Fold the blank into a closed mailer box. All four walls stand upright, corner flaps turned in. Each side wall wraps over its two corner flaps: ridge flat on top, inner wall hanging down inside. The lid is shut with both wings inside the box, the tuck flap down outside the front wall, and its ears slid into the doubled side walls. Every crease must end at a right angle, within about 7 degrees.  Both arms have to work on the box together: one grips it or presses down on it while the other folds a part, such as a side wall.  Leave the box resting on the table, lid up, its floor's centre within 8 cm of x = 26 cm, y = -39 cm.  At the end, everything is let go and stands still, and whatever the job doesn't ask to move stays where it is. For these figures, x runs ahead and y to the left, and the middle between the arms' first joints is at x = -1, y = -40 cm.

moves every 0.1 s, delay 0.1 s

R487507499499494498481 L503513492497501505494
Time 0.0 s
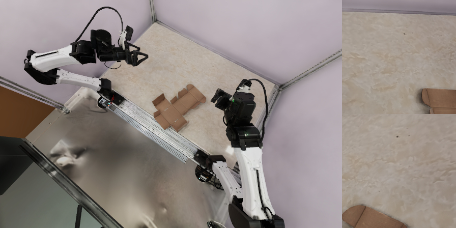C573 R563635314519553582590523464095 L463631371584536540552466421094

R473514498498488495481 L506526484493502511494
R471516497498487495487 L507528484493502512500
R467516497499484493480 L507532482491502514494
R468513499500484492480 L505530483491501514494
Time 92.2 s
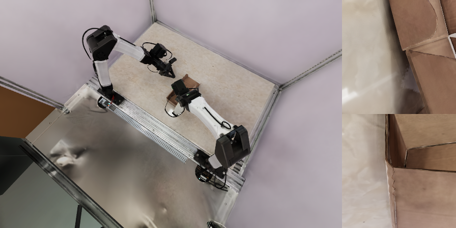C573 R519681326513590541422484561055 L504692374574559468548420464000

R499529507490500488505
R506541499489500489500
R513542491491501492500
R513537493494501494500
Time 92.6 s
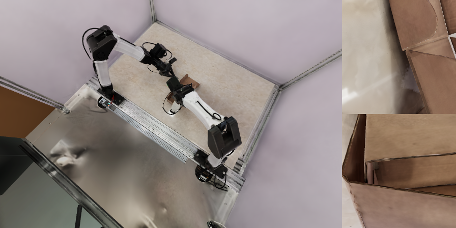C573 R516685330518591538421491560060 L504692374574559468548420464000

R511532494495501496500
R509531495495500496500
R508529495495500496500
R507529496495500496486
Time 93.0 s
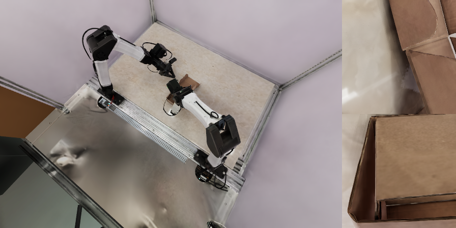C573 R517689330519591538421492561060 L504692374574559468548420464000

R506530496495500496486
R507527495495500496490
R506526495495500496483
R506525495495500496484
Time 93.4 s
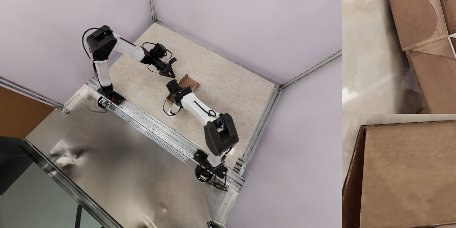C573 R516692331519591538421491560044 L504692374574559468548420464000

R508525494495500496476
R510525492494501496486
R511523491494501496487
R512522490494501496495
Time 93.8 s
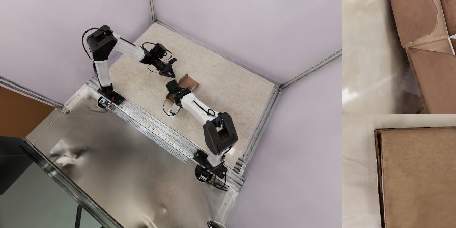C573 R516693331519590538421491560018 L504692374574559469548420464000

R511522490494500496490
R511521490494500496493
R510520491495500496500
R509519491495500496500
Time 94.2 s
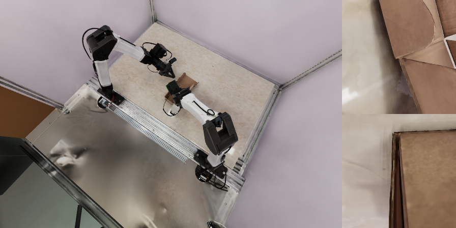C573 R516694331519591538421492560008 L504693374574559469549420464000

R510519491495500496500
R510519491494500496500
R509519491494500497500
R509518491494500497500
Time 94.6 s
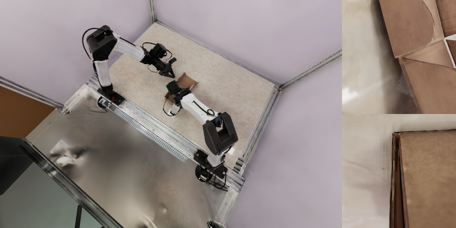C573 R516694331519590538421491560008 L504693374574559469549420464000

R509519491494501497500
R509518491494501497500
R509518490494501497500
R509518490494501497500
R509518490494501497500
R509518490494501497500
R509518490494501497500
R509518490494501497500
R509518490494501497506
R509518490494501497506
R509518490494501497506
R507512494496501498500
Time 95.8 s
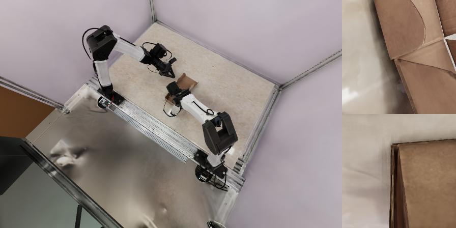C573 R517696330521591537420494560013 L504693374574559469549420464000

R504505497
R502501499
hold
hold
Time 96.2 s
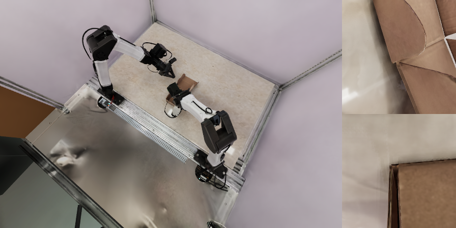C573 R519699329522591534421496561014 L504693374574559469549420464000

hold
hold
R500499500500500500493
R500499500500500500493
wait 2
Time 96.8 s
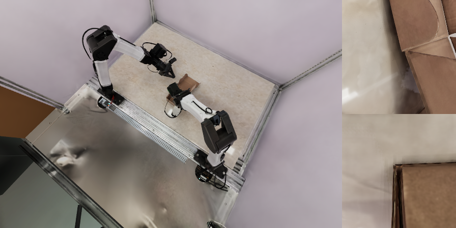C573 R519699329522591534421496561008 L504693374574559469549420464000

hold
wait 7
L504492498504501507500
L508484495508502514500
L513474495512502520500
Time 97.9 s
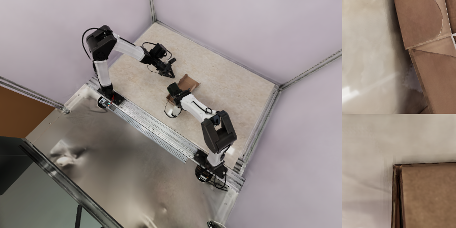C573 R519699329522591534421496561008 L503693374572562469552422465000

L516467493515503521500
L509473493516503525500
L501483494515502529500
L506500489511501525500
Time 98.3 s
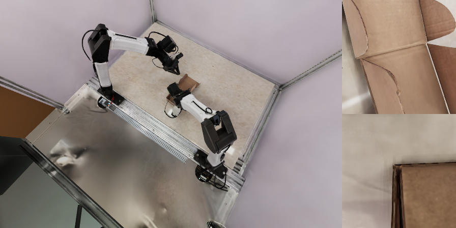C573 R519699329522591534421496561008 L512678372562575477560435453000

L513520482506500521500
L505533485502500517500
L512532483500499513500
L522520485501498508500
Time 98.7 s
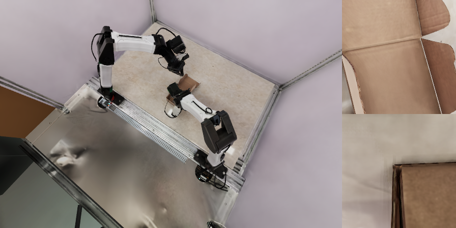C573 R519699329522591534421496561008 L516678366550584481567448447000

L525510489501498504500
L527518486501499502500
L523529484500499504500
L521532488500498504500
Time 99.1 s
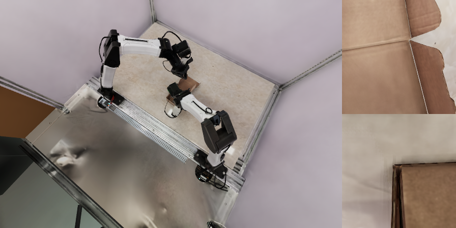C573 R519699329522591534421496561008 L522680362548586481569450447000

L524531489501498502500
L523525490
L525519492
L525516493
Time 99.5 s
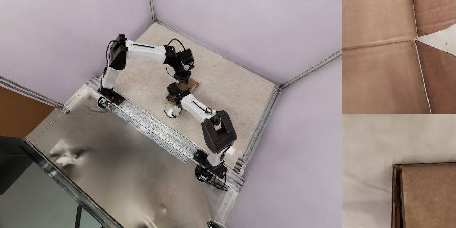C573 R519699329522591534421496561008 L525687357544588481571453448000

L522516494
L517515497
L515513497
L515510497
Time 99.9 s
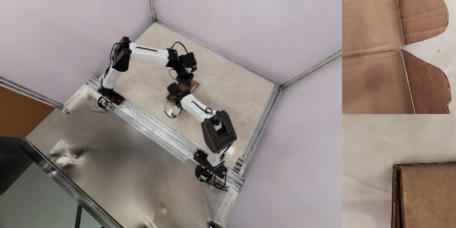C573 R519699329522591534421496561008 L529690355545587482571452448000

L515510496
L515510495
L514512494
L515513495
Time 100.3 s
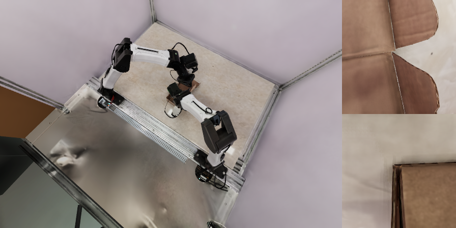C573 R519699328522591534421497561008 L531690354546587482570452448000

L513512497
L510511498
L508511500
L507511500
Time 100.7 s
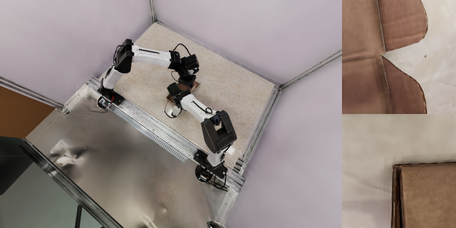C573 R519698329522591534421497561008 L533690353546587482570451448000

L507511500
L507511500
L506510500
L504507499
L503501499
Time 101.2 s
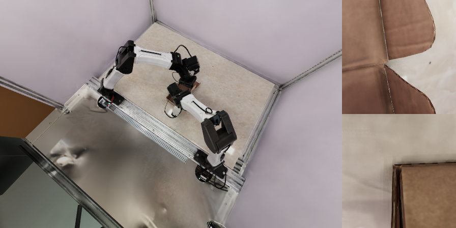C573 R519698329522591534421497561008 L534693353545587483571453448000

L502497500
L502496501
L501498501
L500498500
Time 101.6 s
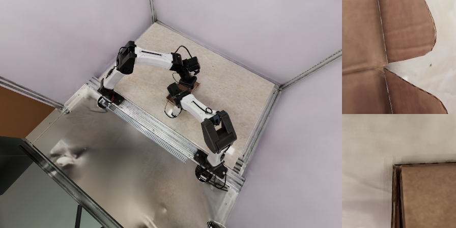C573 R519698329522591534421497561008 L534693353546587483571453448000

L500498500
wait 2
L497494504500501500500
L495490508500502500500
L486481515
L478471518
L470462523
L465454526
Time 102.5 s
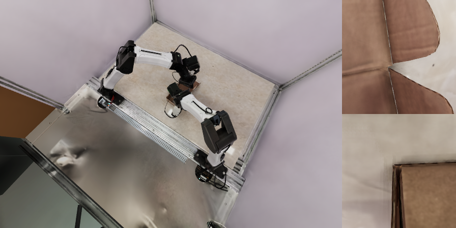C573 R519698329522591534421497561008 L533692355545588483571453447000

L459463526497502496500
L454479525494503493500
L456495520493503492500
L463496522492503488500
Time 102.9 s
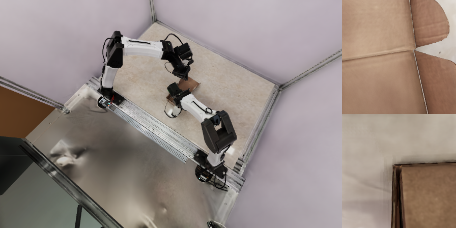C573 R519698329522591534421497561008 L521683364548586482571450450000

L470492522492503483500
L474488518493504483500
L480498513493503480500
L488509508492503478500
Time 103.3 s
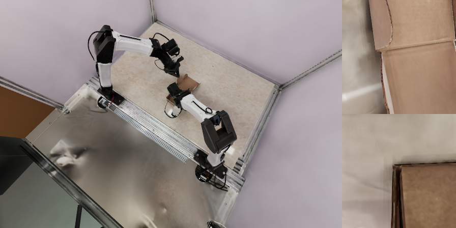C573 R519698329522591534421497561008 L510685372555580477568441456000

L488523502491503477500
L490527503490502477500
L497512504493502479500
L506507498496502483500
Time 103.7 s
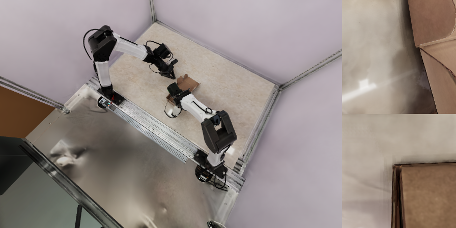C573 R519698329522591534421497561008 L504695373567569472559428462000

L509508490498503489500
L505516484497503494500
L499518485497502498500
L498518484497502499500
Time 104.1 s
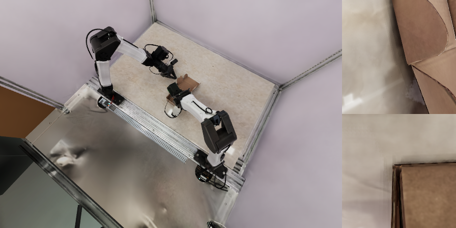C573 R519698329522591534421497561008 L507696374574561472550422463000

L497516486497502499500
L497516487497502500500
L495518488497501501500
L494518488497501501500
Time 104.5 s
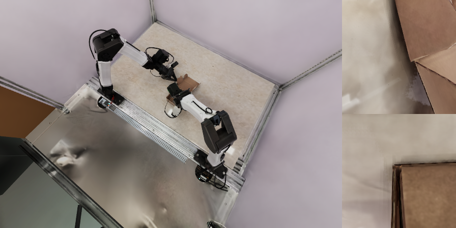C573 R519698329522591534421497561008 L508699371575559471548421463000

L494518488
L494518489
L495516490
L494514493
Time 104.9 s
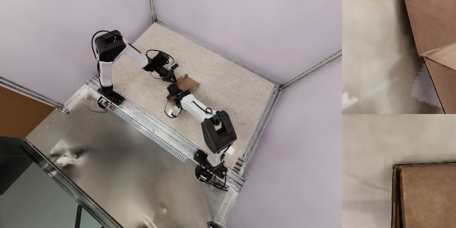C573 R519698329522591534421497561008 L508701369575558470548420464000

L494512494
L493511495
L492511495499501503500
L491512495499501503500
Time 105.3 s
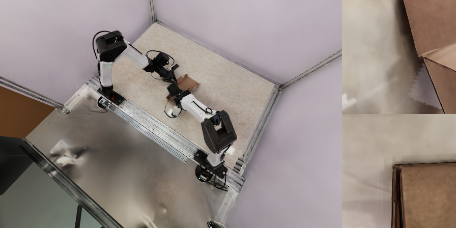C573 R519698329522591534421497561008 L509702368576558470547419464000

L491512495499501503500
L492511495499501503500
L495507497
L499502498
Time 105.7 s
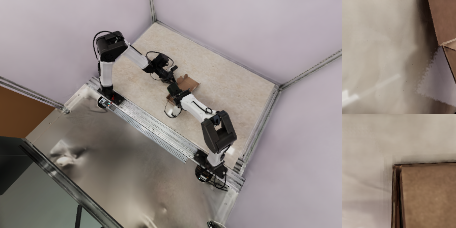C573 R519698329522591534421497561008 L507704368574559469549420465000

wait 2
L501491503502500501500
L503483506503500503500
L505474510504500504500
L508464513505499504500
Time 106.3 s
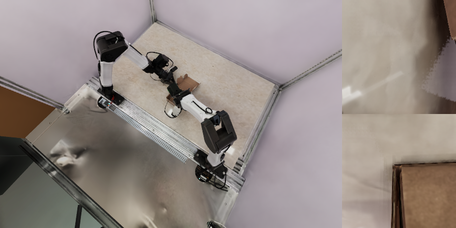C573 R519698329522591534421497561008 L506705367572562469551422465000

L513461509505499502500
L517463505504499500500
L516471501
L513478498
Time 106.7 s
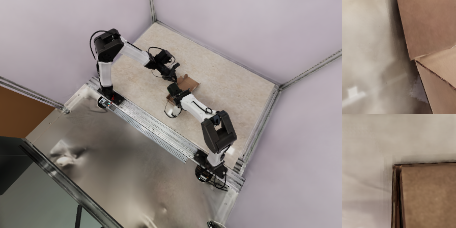C573 R519698329522591534421497561008 L510699369571565471553424462000

L511481499
L510482501
L510483502
L509484503
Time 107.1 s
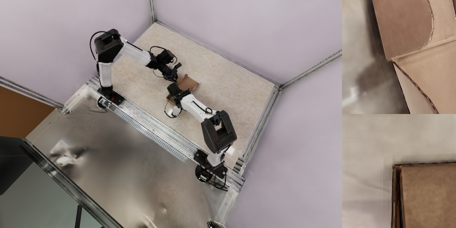C573 R519698329522591534421497561008 L512697367570565471553425460000

L509485503
L510485503
L511485502
L509486502
